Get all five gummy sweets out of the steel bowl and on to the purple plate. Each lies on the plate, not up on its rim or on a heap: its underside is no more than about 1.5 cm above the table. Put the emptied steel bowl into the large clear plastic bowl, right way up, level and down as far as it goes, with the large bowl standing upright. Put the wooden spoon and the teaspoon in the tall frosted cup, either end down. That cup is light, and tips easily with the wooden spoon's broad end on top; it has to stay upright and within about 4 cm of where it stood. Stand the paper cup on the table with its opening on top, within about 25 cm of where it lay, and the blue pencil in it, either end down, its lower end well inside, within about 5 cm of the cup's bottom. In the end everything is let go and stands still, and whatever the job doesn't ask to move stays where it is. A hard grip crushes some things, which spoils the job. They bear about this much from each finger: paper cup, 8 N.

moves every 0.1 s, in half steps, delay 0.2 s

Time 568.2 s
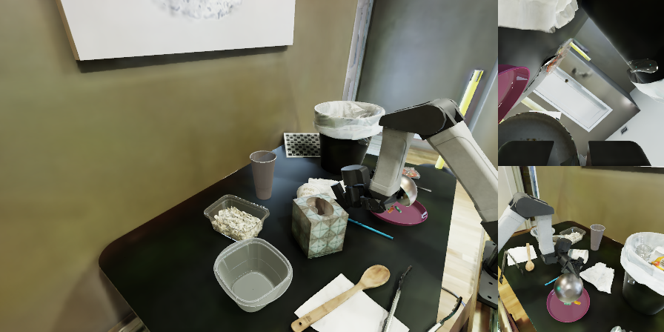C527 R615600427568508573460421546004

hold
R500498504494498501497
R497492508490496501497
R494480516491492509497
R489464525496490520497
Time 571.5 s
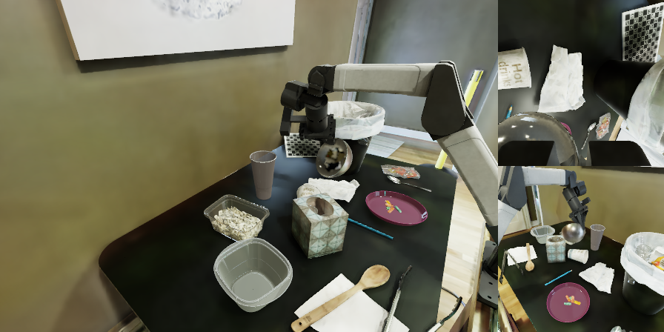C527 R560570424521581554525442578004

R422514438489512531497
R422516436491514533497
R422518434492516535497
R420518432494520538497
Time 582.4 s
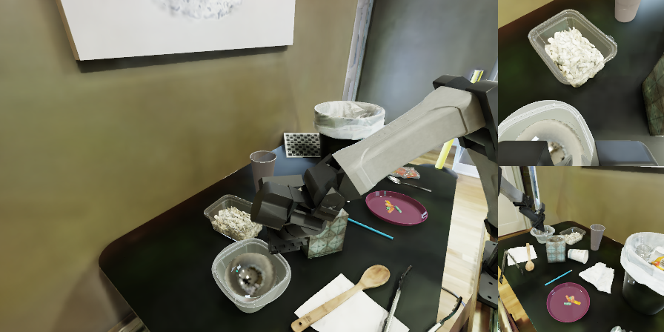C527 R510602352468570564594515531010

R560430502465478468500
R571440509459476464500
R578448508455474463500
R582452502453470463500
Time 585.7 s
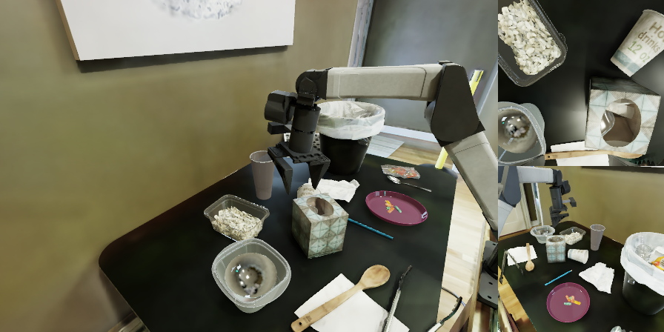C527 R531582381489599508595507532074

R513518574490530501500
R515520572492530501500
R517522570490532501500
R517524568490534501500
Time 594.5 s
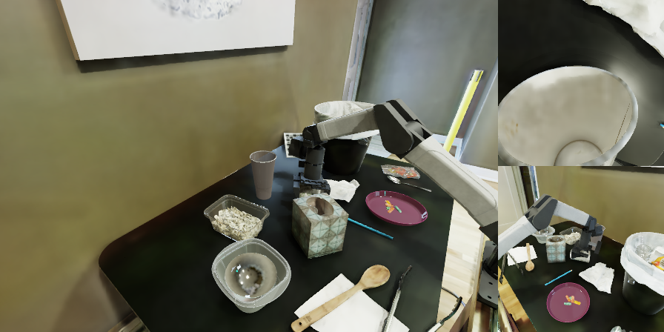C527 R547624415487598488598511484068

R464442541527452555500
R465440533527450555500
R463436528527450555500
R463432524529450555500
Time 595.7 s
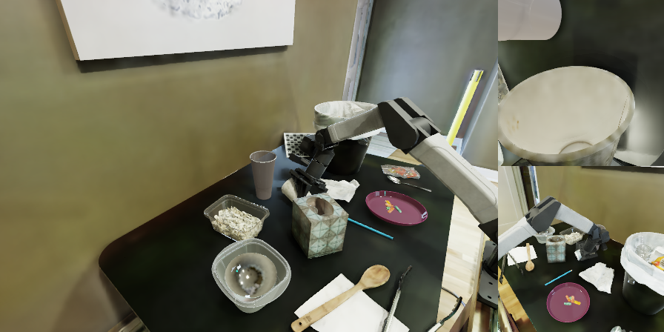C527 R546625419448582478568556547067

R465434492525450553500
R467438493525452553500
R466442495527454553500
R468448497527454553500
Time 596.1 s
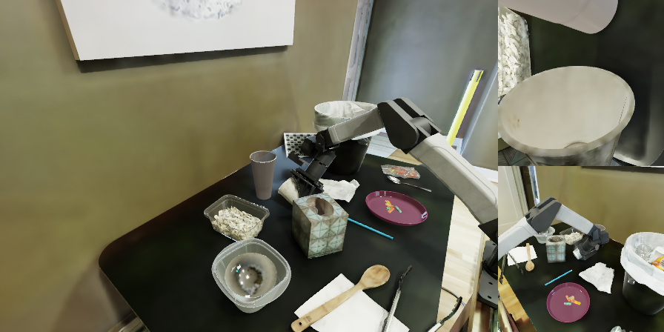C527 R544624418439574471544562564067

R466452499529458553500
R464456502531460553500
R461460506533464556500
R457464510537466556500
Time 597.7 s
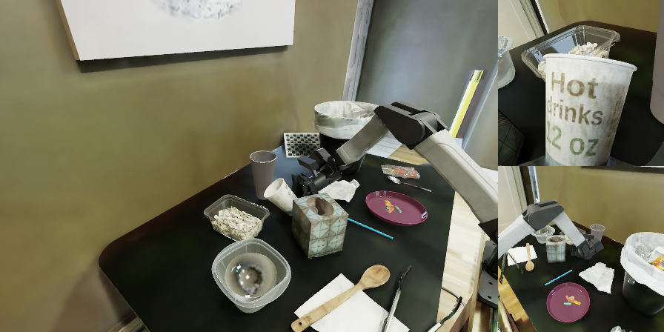C527 R534629418412533467472518594063

R474426501523490526500
R476426500520492524500
R478426500516492520500
R478424500514492520500
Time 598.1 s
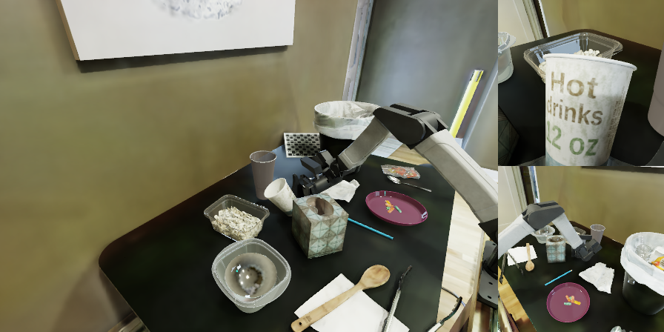C527 R533629418410530468470510595063

R478424500512492517500
R478424500512492517500
R480426498511492515500
R482430502511494515500
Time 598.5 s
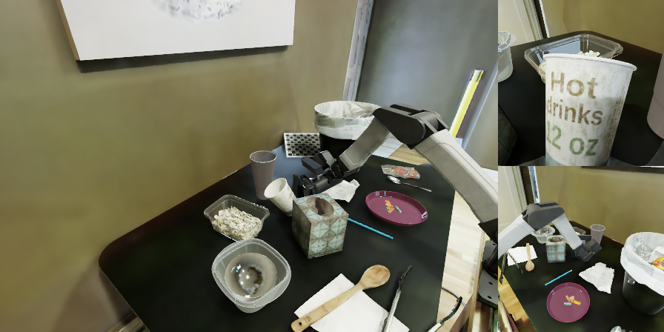C527 R533628418410529468469508595063

R485446505509496511500
R490470501503498506500
R497496494
R501512490494500497500
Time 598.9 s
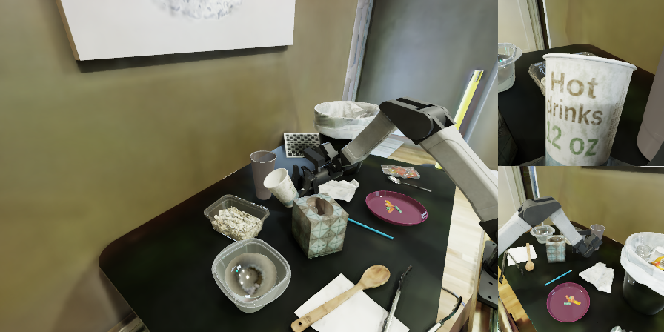C527 R530618420408524468467498594063

R501514490494500495500
R501510494
R500510496
R502510498
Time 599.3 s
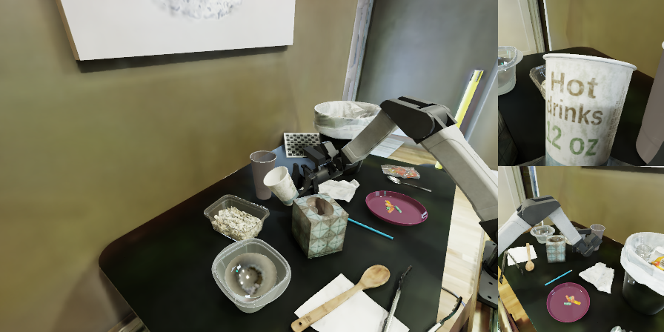C527 R530618419408523468467500594063

R502508498
R502508500
R502508500
R502508500
R502508500
R500506502
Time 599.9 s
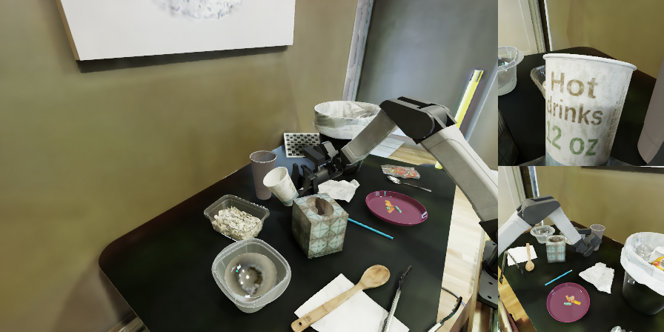C527 R530618418409524467466501594063

R500506502
R500504504
R500504504
R495502506502502502500
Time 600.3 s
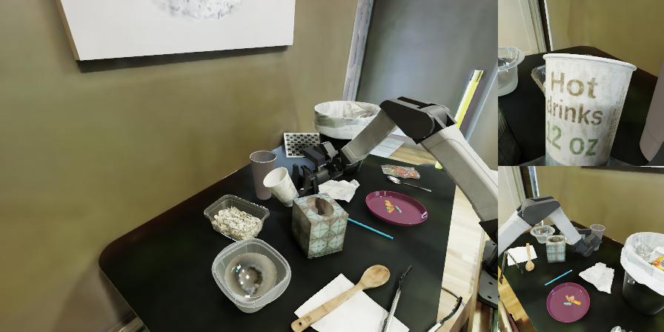C527 R530619418409524467466502594063

R491502507504504504500
R489502507503504506500
R487504507505504509500
R487506507505506513500
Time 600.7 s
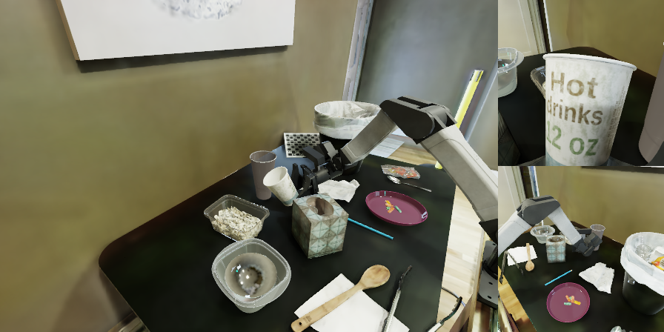C527 R530617419408523468467501594063

R486508503505508515500
R484510498502508516500
R482508498502510518500
R478504500504510521500
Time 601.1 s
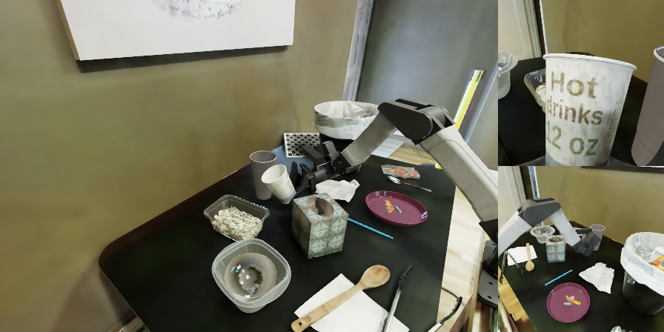C527 R528618420406518471470498595063

R478502500504512521500
R480504500504512521500
R480506496502512520500
R484508496502512518500
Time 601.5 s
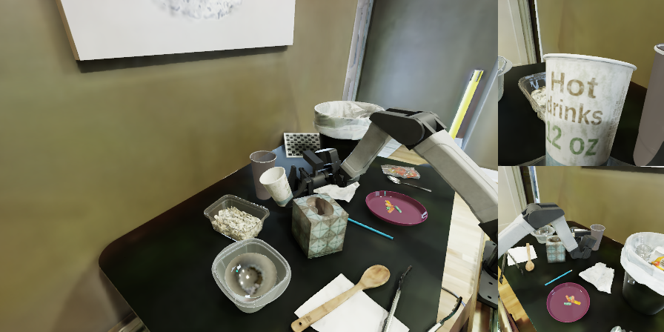C527 R524620419404511474474497596063

R488508495502512516500
R490506495503510514500
R492508495503508514500
R496514496503506510500
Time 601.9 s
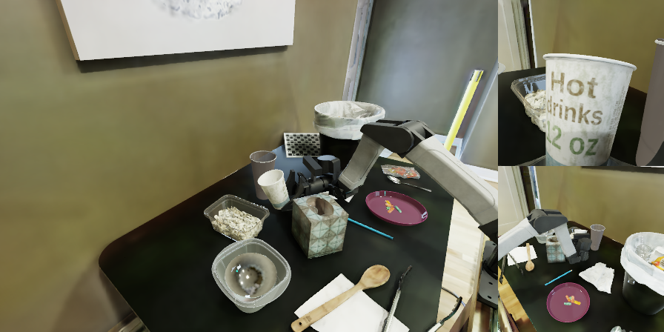C527 R522622419403505477477496597063

R498516498503506508500
R498510502505504507500
R495502506507504507500
R495502506507504507500
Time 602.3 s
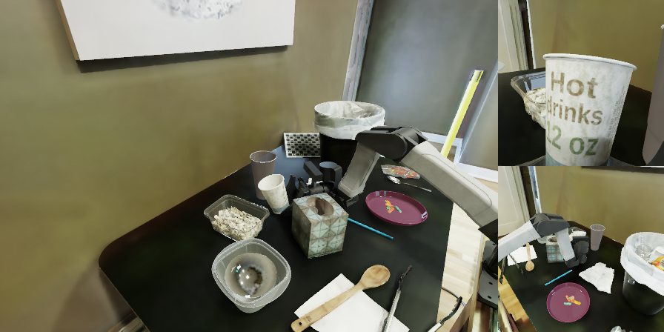C527 R522627417402503479479497598063

R495506506505504507500
R498510502503502506500
R500508502504502504500
R500500502504502504500
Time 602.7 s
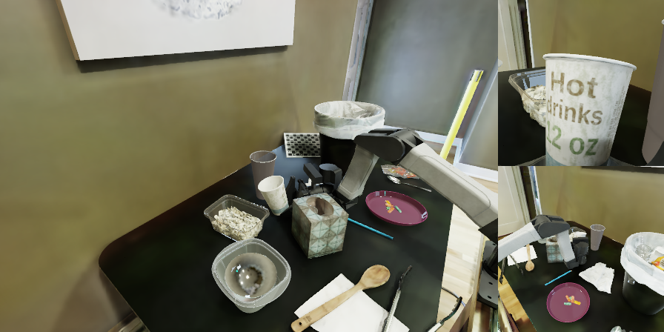C527 R521628418402502479479497598063

R498492502506502505500
R498492502506502505500
R498492504506502505500
R498492504506502505500
R498494502506502505500
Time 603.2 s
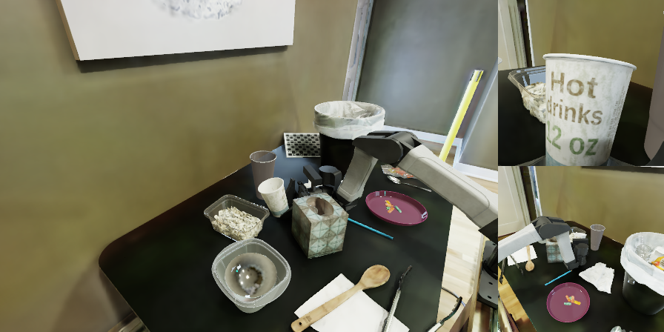C527 R522629418402502479479497598063

R500496502
hold
hold
R502506498
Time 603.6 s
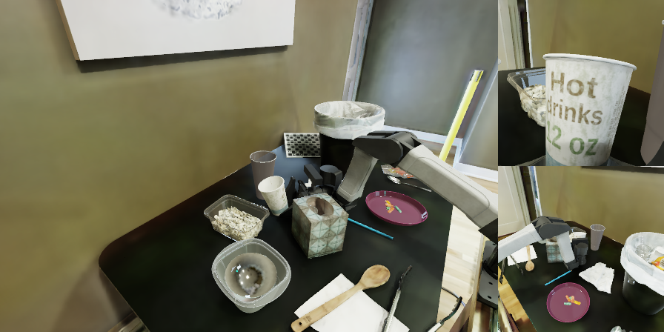C527 R521628418402500480480493598063

R502506498
R502504498
hold
hold
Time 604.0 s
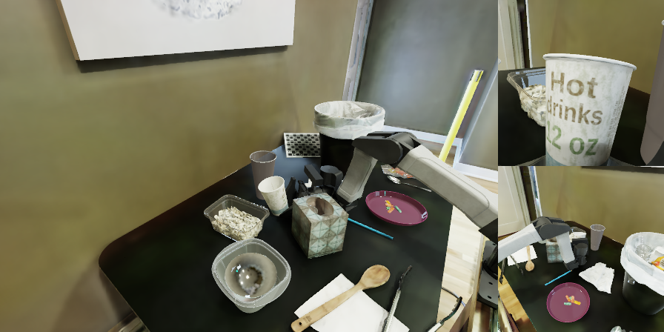C527 R521628418402500480480494598063

hold
R502502498498500500511
R500502498498500500511
R500502498498500500508
hold
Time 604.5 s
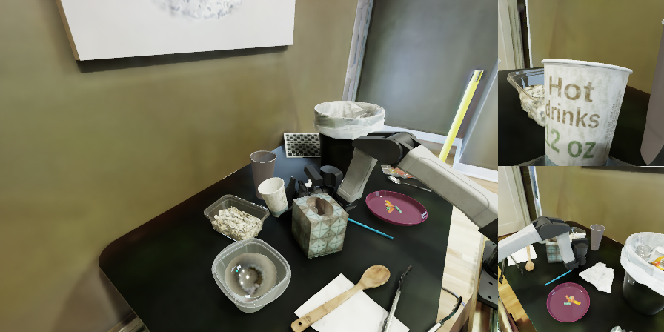C527 R521628418402500480480494598075

hold
hold
hold
hold
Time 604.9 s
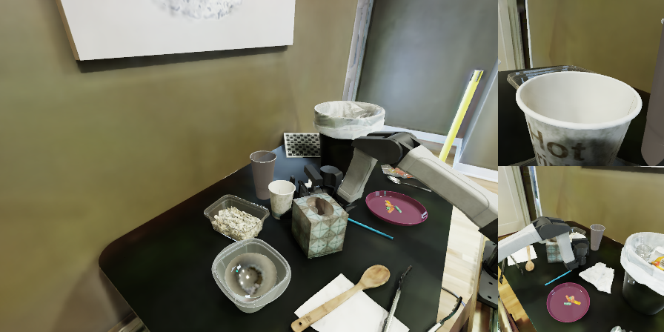C527 R521628418402500480480495598074

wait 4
R510498501500500496500
R522496502501498494500
R532492503501498492500
R535478508501498490500
R541466514501498490500
R543458516499498490500
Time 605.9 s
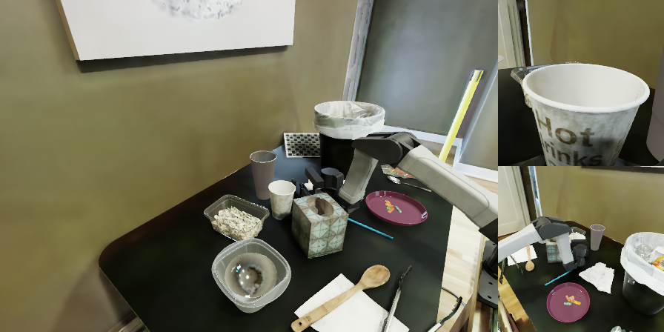C527 R523630416402503481480496598074

R544448519499496492500
R547440515499494492500
R547432515499492492500
R549428517501494494500
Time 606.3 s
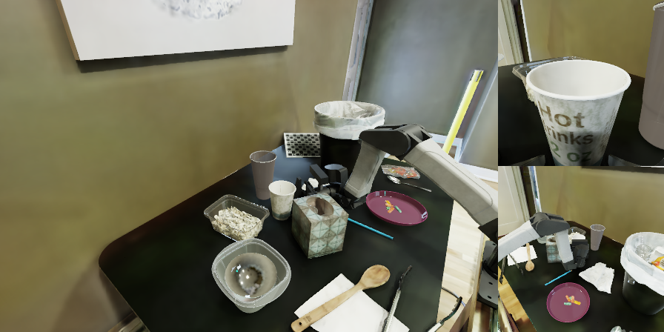C527 R530628418402508482482500598074

R539432514502494496500
R531440509502494498500
R522458502502494500500
R517468496500494500500
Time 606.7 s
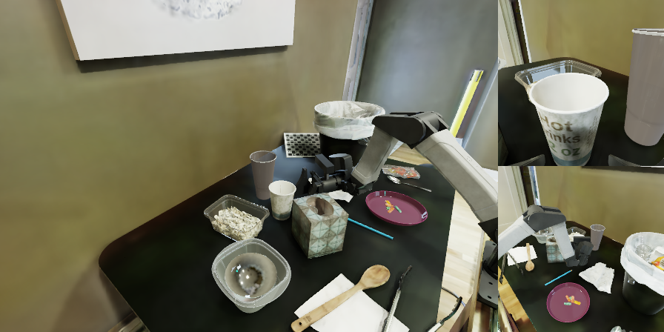C527 R535621422402511483483500599074

R513470495500494500500
R512468497502494502500
R510464501502494502500
R510462501504494502500
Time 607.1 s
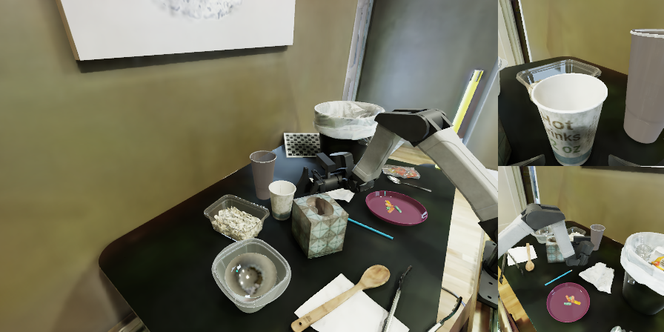C527 R535622421402512483483501599074

R508466503504496502500
R504474502
R502492500
R502506496
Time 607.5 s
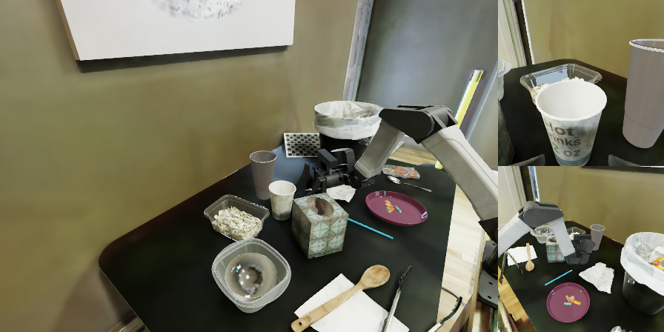C527 R536616422402511481481499598074

R502510496
R500508498
R500506500
R500506500
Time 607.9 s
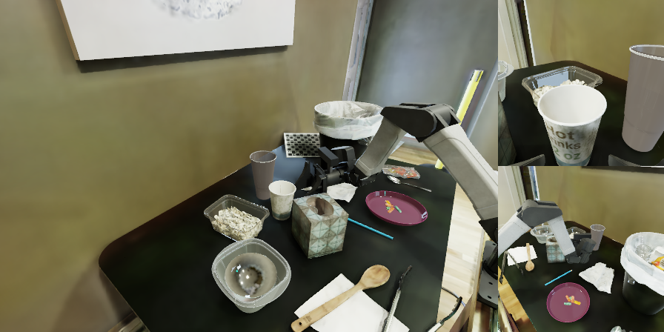C527 R537616421403511480480500598074

R500504500
R500504500
R500504500
R500504500
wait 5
R506514501493506491460
R514524501486510482460
R524528500479518470469
R532522503476522461490
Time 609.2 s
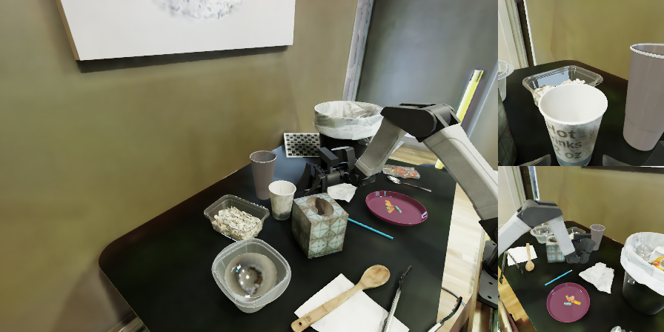C527 R537618421403512481481502598039

R538506506478526456508
R537492512483526454500
R541490512483526452500
R543498508481524450500
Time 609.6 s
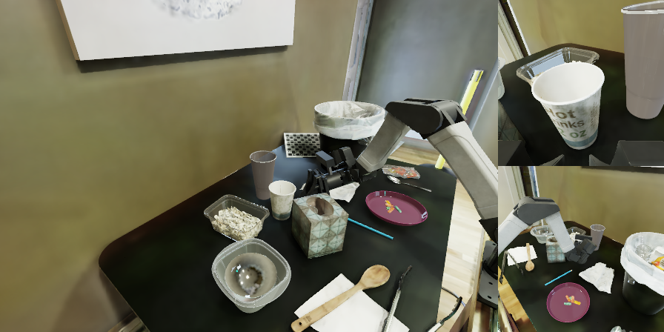C527 R541621420405528487492518598028

R545500509481524448500
R543494508483522448500
R543484508485520448500
R543480508487520448500
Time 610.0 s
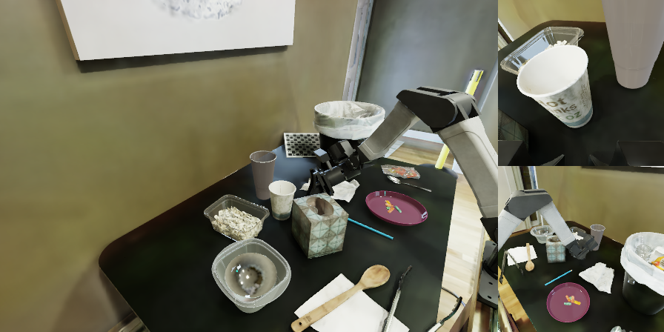C527 R548623420413549493508529595028

R548476507489520447500
R550476501489520447500
R551476493489520447500
R549472489489520447500
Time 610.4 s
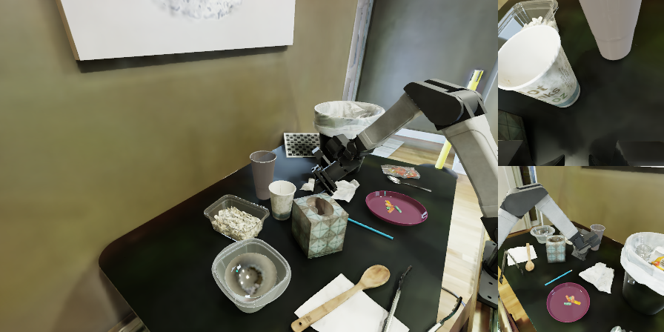C527 R554623421426567496525532591028

R552470485489520447500
R552466485492522445500
R556462482495524445500
R559460478497524445500
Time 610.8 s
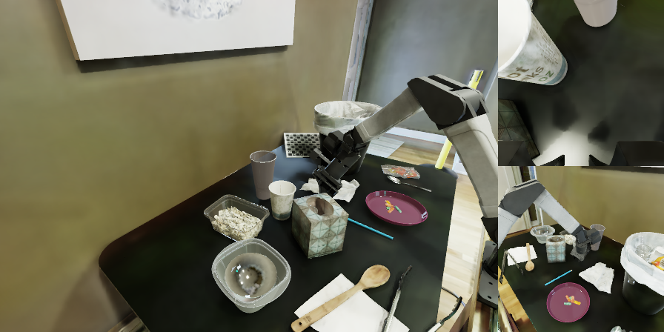C527 R562623419445583496540530587028

R561458474499524448500
R561458476499524448500
R561458478501524450500
R554458479502522456500
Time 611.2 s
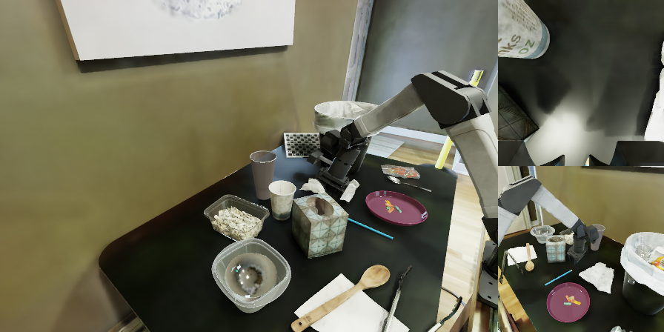C527 R570622414467594497555522581028

R546458483504520462500
R535462488507516469500
R529468491507512473500
R521472492508510479500
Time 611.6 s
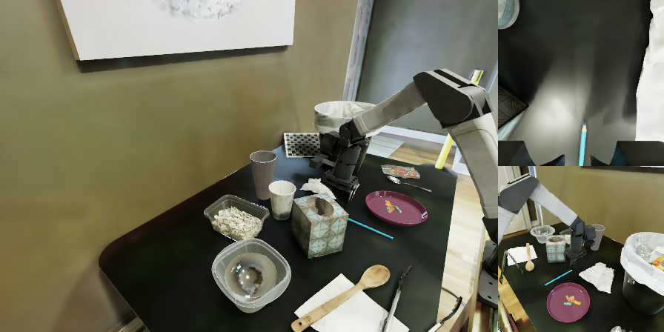C527 R578620410486599497565512575028

R517474492508508483500
R513480493505506486500
R511486489503504488500
R507490489503502492500
